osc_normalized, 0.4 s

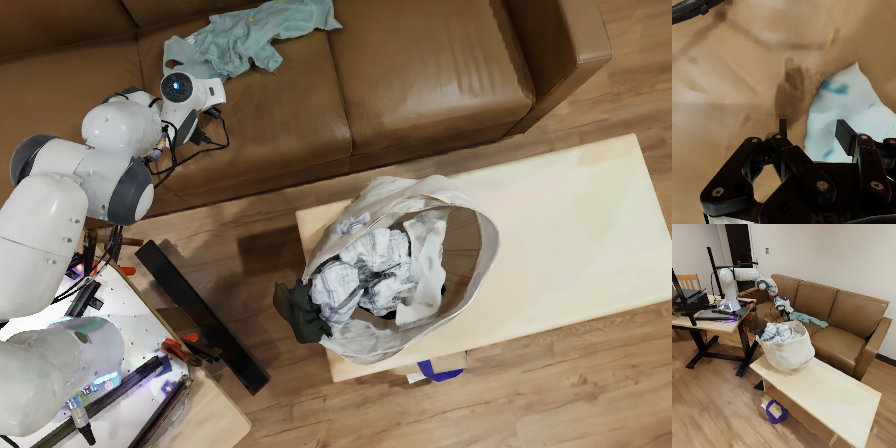R 538 407 -276, 10 26 -96, -30 93 22, 58. Camera 445 -265 1080, 10 11 -99, 73 -68 0

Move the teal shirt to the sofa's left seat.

[-0.006, -0.019, 0.024, 0.000, 0.000, 0.000, -0.30]
